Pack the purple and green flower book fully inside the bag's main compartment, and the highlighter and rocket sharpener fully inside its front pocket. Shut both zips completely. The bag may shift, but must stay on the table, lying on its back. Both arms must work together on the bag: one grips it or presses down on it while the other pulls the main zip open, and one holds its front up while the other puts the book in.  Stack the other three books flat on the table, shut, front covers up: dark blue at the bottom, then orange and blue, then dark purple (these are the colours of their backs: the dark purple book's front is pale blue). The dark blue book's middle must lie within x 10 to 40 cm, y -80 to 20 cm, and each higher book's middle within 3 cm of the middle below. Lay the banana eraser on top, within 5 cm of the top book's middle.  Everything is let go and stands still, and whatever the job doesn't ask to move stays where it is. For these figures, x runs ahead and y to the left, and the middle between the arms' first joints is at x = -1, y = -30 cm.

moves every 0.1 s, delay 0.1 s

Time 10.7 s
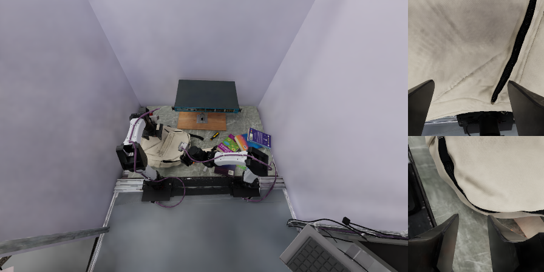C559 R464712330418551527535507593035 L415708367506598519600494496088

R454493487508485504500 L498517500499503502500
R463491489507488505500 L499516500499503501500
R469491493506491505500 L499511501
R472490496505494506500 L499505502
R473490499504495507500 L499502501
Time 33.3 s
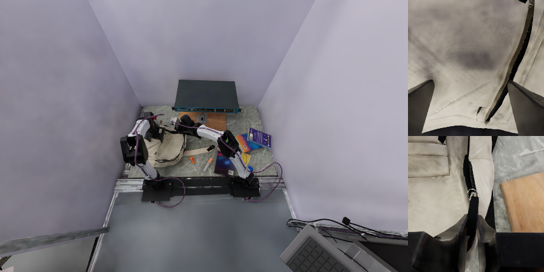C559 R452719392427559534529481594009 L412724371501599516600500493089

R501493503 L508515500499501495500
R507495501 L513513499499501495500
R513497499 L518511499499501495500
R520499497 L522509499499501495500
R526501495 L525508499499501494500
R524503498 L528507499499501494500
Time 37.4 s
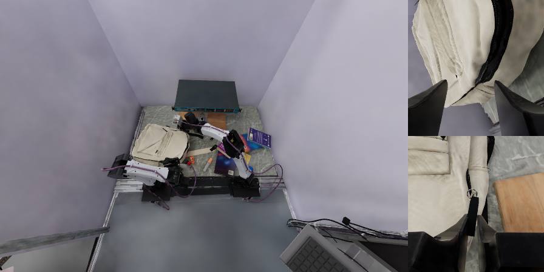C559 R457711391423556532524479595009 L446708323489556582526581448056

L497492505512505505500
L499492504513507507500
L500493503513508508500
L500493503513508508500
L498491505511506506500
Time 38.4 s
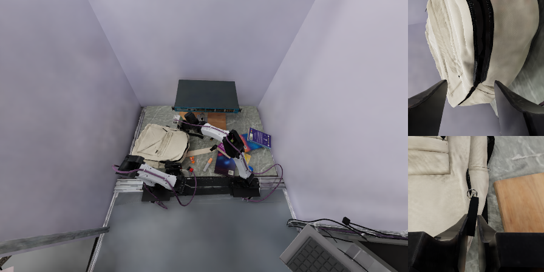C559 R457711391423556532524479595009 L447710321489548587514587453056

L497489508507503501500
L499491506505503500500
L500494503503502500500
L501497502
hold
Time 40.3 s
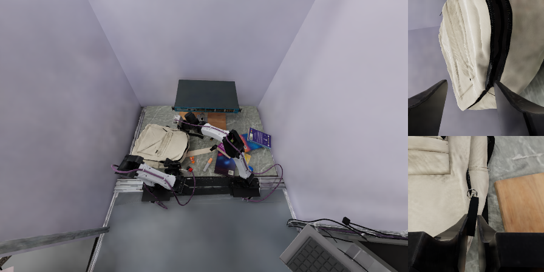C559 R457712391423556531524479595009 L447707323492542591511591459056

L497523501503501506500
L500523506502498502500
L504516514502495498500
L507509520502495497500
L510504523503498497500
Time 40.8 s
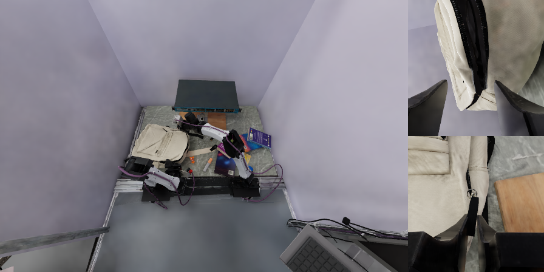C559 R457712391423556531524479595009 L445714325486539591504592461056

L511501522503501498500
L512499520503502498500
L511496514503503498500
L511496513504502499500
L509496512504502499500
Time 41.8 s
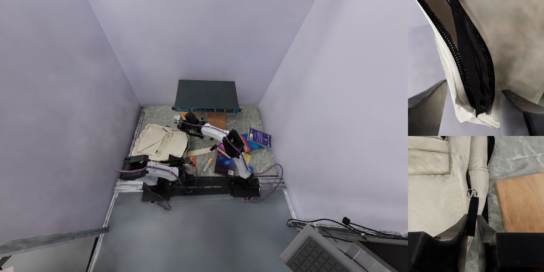C559 R457712391423556531524479595009 L448717334482539590505592462056

L505494506504501498500
L504494504504501498500
L503494504504500497500
L502494504504500497500
L502495503503500497500
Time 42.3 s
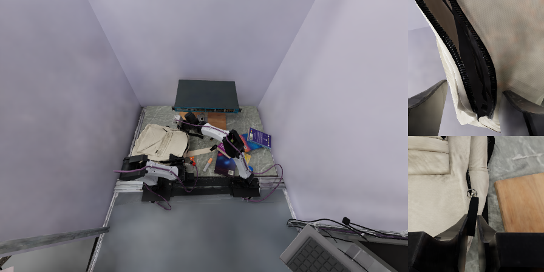C559 R457712391423556531524479595009 L449717335483538591505592462056

L502496502503500498500
L501497501
L501498501
hold
hold
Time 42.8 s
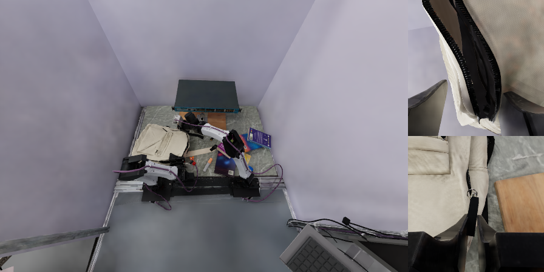C559 R457712391423556531524479595009 L449716336484536592506593464056

hold
hold
hold
R500499500500500500522
R500500500500500500521
R500500500500500499519
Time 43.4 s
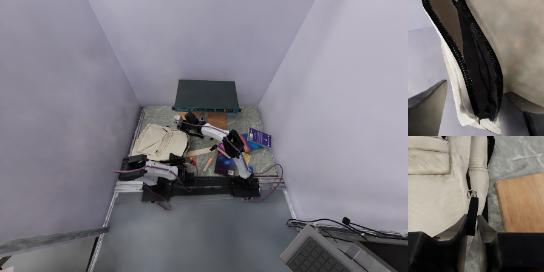C559 R457712391423555531524480595019 L449716336484536592506593465056

hold
R502501500
R502501501
R502501501
R502501501 L501497502
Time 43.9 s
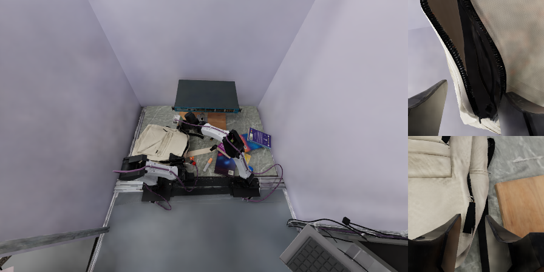C559 R457711391422555531523480595029 L449716336484535592507594465056

L501495504500499500500
R512491497 L501493506
R523482492 L502491507500498500500
R526480490 L504490506
R535481485503503499527 L505490505
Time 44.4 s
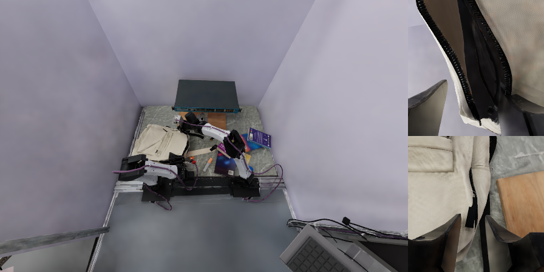C559 R459710389423557530523480595029 L448715337481535592508594465056

R539487483506505498527 L506490505501500500500
R546499481506507496519 L506489506
R533501490506506497500 L506490505
R531500493508506498500 L505491504
R533500492509507497500 L505492503
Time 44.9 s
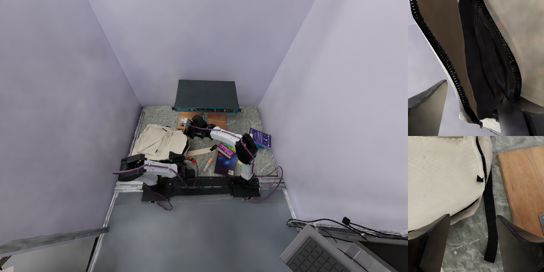C559 R472704381427557536528476593056 L448714339480535591507594465056

R542506485510509495500 L505493503
R532501489509507497500 L505493503
R530498489510508496500 L505493502
R531501488510509494500 L505494502
R538509483510511491500 L504496501
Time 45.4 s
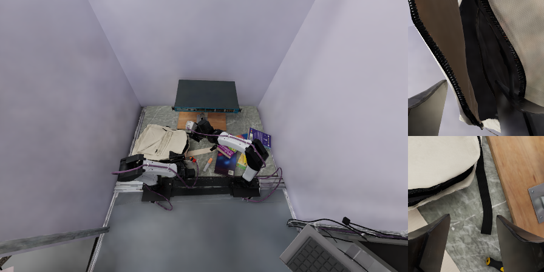C559 R485703376433557547534467588056 L449713339480535592507594466056

R543511481510514487500 L502496506500499497500
R545509483511516484500 L502494512500497495500
R535510491508514486500 L502494511500497495500
R538516492506515483500 L503493506500499490500
R542521491505518480500 L503492501500500485500
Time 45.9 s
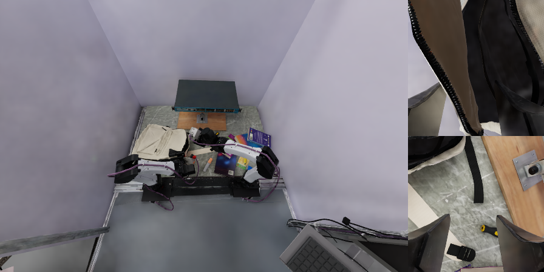C559 R497701368446557562541453578056 L449710342479534592513594468056

R547525486505520476500 L501490499500500478500
R550523483505521475500 L500490498499499475500
R552521484506523476500 L499493499498500474500
R555520485507524475500 L500496500497501475500
R556520485507524475500 L500496501496502475500
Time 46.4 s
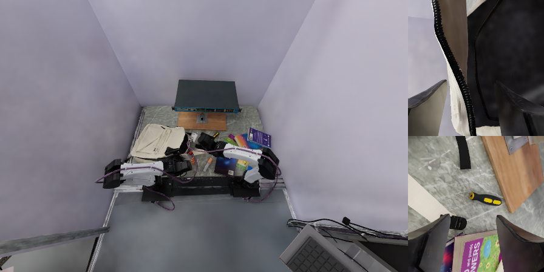C559 R508704363472561574541438567056 L448702343487534593539588473056

R556519484507524474500 L500497502496503475500
R556520484507525473500 L501499503496504476500
R556521484507525472500 L503500504496505476500
R554519484508524472500 L507506503495506485500
R552513484509523473500 L511512501494507492500
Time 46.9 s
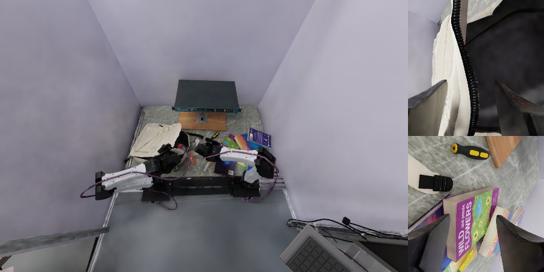C559 R523709357506559581538424553056 L443693344497532595568570479056

R548512485510523474500 L515518500494508499500
R545516485510523474500 L515518499494507500500
R538524488509521477500 L513517499495506499500
R532526491508518480500 L512516499495506499500
R524522494508514485500 L511514499496505499500
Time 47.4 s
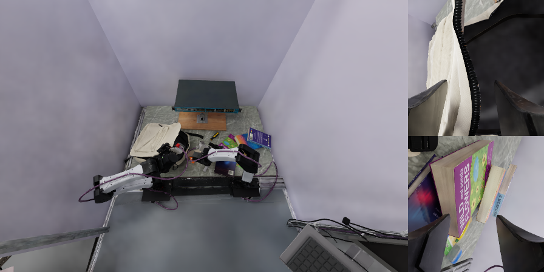C559 R535718352540549578529413540056 L444694345501534594570567475056

R517511497507508489500 L508509499497504499500
R513508499506506491500 L505505500
R511507500505504491500 L503501500
R510509501504504490500
R511510501503503488500
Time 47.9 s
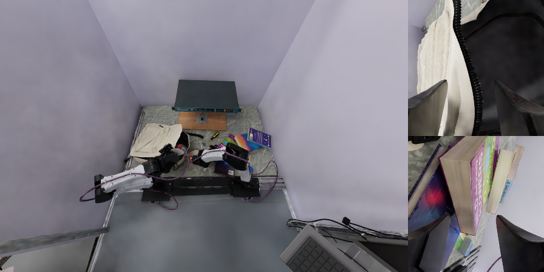C559 R537725350551544574530410532056 L447697344505537593569566470056

R512508501502502489500
R512506501502502489500
R511505501502502489500
R511506501501502489500
R512505500501501489500
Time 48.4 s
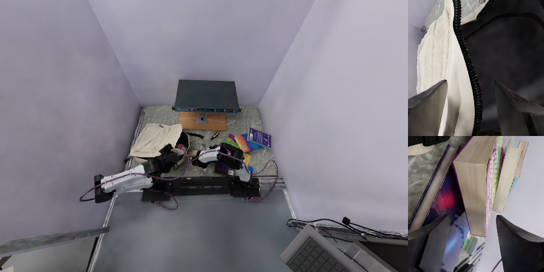C559 R537729350554542573530409530056 L447697344505537593569566470056

R512501500501501490500
R512499500501500490500
R512498501500500490500
R512498501500500489500
R512498501500499489500
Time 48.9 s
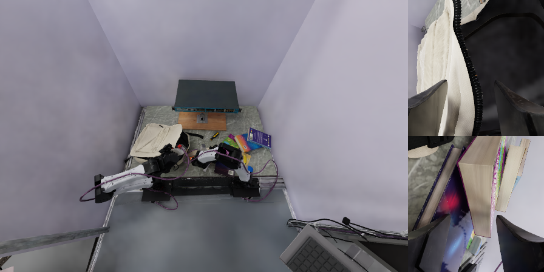C559 R537730350556541572530409529056 L447697344505537593569566470056

R510498501500499490500
R507496501500499494500
R505497501500500496500
R504498501
R503499500
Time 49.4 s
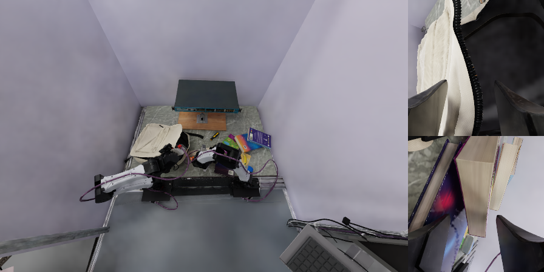C559 R539730350558536573522407529056 L447697344505537593569566470056

hold
hold
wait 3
R506501507
R512502515
R517502522499500501500
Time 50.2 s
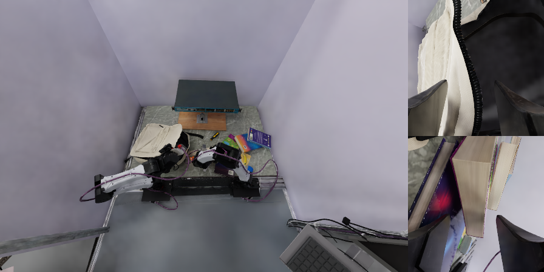C559 R541730350559535572521407529056 L446697345505537593569566470056

R515500525
R505497520501498505500
R499497519501498507500
R498498517501498506500
R500498516501498505500
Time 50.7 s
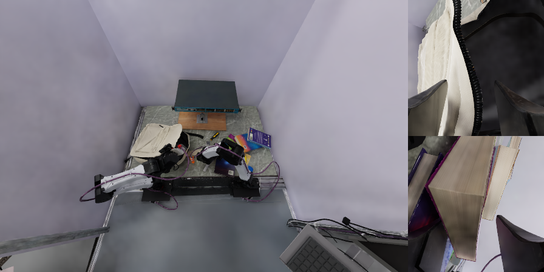C559 R548731357562535570518407531056 L446697345505537593569566470056

R500498514502499506500
R499498512502499506500
R496498509502499506500
R495498507502499506500
R495496505503499506460
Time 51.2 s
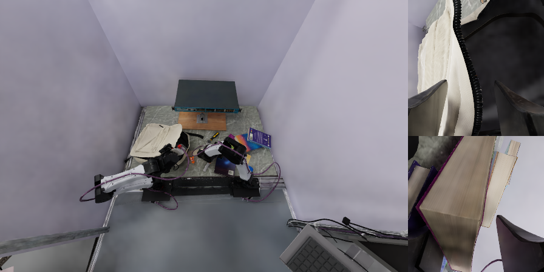C559 R550731360562536570517407533056 L446697345505537593569566470056

R495494504503499506460
R496491504503499506460
R497493501500500506470
R496493500499500506470
R496492500499500505471
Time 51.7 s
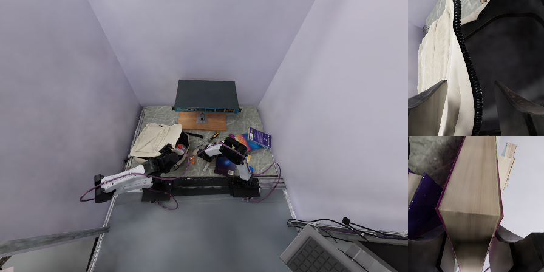C559 R549729362561534572518406529030 L446697345505537593569566470056

R496493500499500505490
R496494499498500505490
R496494499498500505490
R496494499498500505490
R496495499498500505490
R496495499498500504490
R497496499498500504490
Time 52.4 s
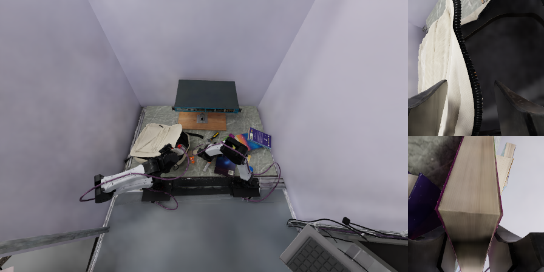C559 R549728362561535572520406529029 L446697345505537593569566470056

R497498500499500503490
hold
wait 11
R495496497
R491490494499499501490
R485489488
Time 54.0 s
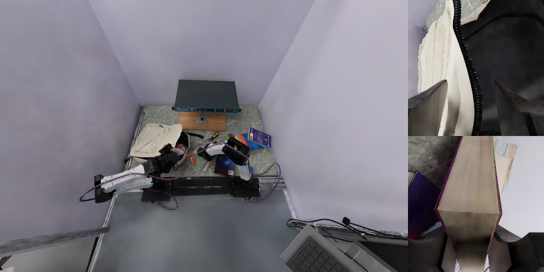C559 R548727361560538571522407530029 L446697345505537593569566470056

R480489483499499501490
R478489478
R480491477499499498490
R485487481500497498490
R488481486500494500490
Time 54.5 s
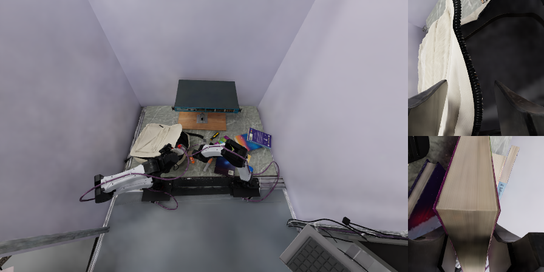C559 R538724356555543571528410533028 L446697345505537593569566470056

R492470496502491505490
R493460504504489511490
R495453509506489517490
R501452511508489517490
R505458511507491516490
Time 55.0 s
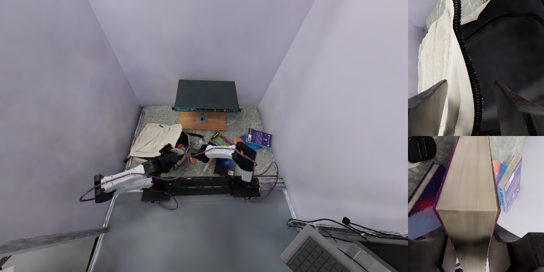C559 R533715354540553575542417536028 L446697345505537593569566470056

R507464511507493515490
R509470510505496516490
R508473509505497518490
R508477506503499520490
R509479504501499521490
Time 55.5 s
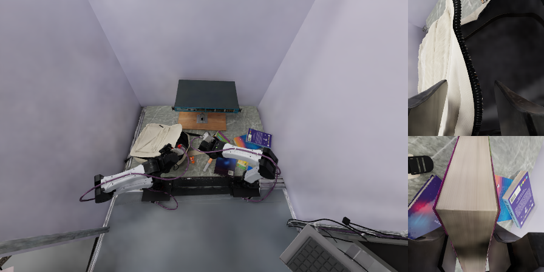C559 R534702356518560578562431538028 L446697345505537593569566470056

R508483502499500522490
R507486500498500523490
R506489499497501523490
R504490498496501524490
R502490499495501525490
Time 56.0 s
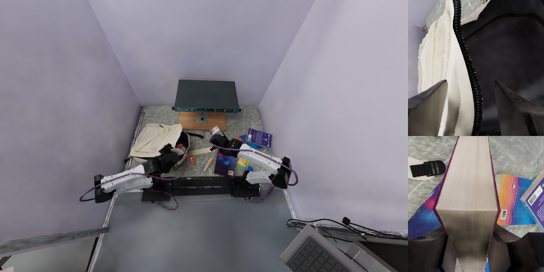C559 R538696355500568573579455542028 L446697345505537593569566470056

R502490498495501526490
R500491498495501527490
R499492497494501527490
R496494497493501528490
R493495498493501528490
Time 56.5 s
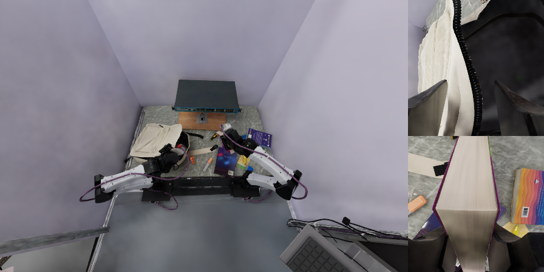C559 R542692352480572566589485542028 L446697345505537593569566470056

R491497498492501529490
R488498498492501529490
R486498499492501530490
R484497500492502530490
R482497502492502531490
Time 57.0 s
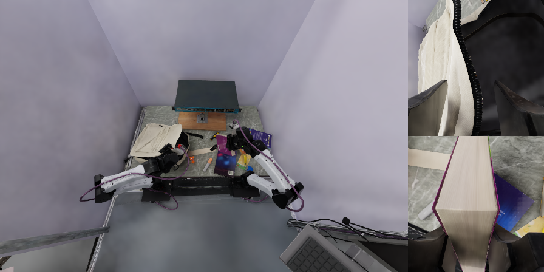C559 R544694349463574557592518536028 L446697345505537593569566470056

R481495504493502531490
R481494505493502532490
R481493505494502532490
R480492504494501532490
R478492504494501531490
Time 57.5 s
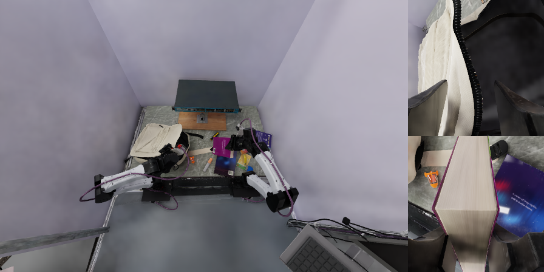C559 R543697347447569548584550521028 L446697345505537593569566470056

R474491503493500531490
R471492502492499531490
R464492501490498530490
R459493501488498529490
R455493502487497527490
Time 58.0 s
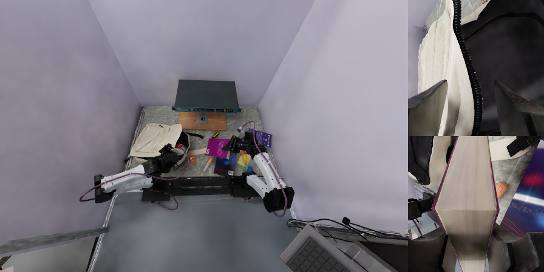C559 R537700346431559542567574506028 L446697345505537593569566470056

R454493501488496524490
R459491502490496522490
R470488504495497517490
R475488504497498516490
R477489503498498514490
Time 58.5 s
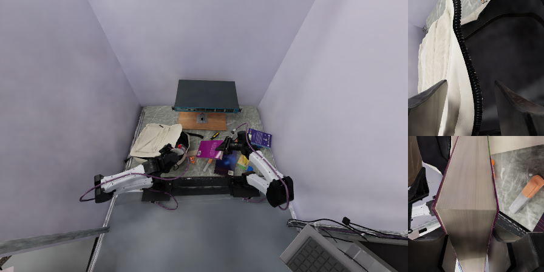C559 R525702345421552532552585492028 L446697345505537593569566470056

R477491500498497514490
R479492499497496512490
R481492500498496512490
R482491500499496511490
R482492499499496511490
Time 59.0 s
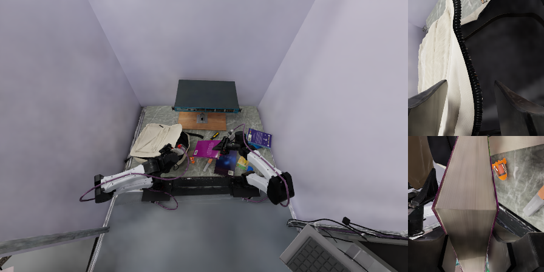C559 R520702345417548530546588486028 L446697345505537593569566470056

R482492498499496511490
R485492499500496510490
R489491499502496508490
R491491499503496507490
R492491499503496507490
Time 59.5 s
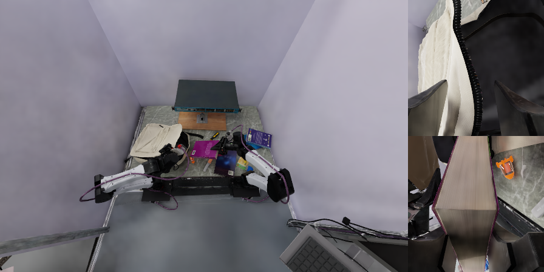C559 R517703345415545528542589483028 L446697345505537593569566470056

R492491499503496507490
R492491498503496507490
R493492499503497506490
R495493500503498504490
R497493502504499503490
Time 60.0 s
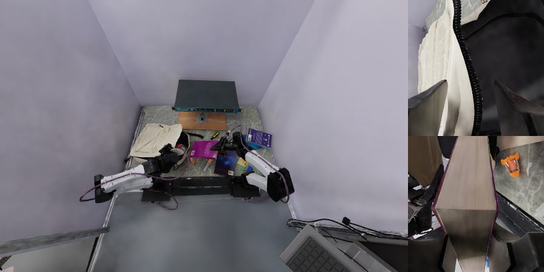C559 R516702344413542526539591484028 L446697345505537593569566470056

R499495503503500502490
R500498502
hold
R501502501
hold
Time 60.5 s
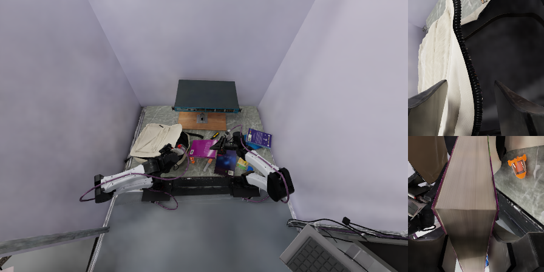C559 R515700344411539526536592487028 L446697345505537593569566470056

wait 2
R486501504
R471502508
R472501509
R468496515502503500490
R465487523506505501490
